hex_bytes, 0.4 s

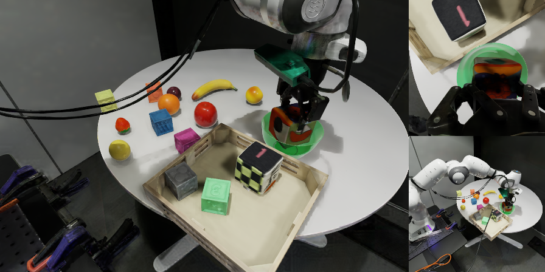R 209 354 459, -3 100 -1, -32 0 95, 69. Camera 461, -2 66 75, 100 2 0

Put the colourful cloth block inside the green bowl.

8008048AF800800800AB1
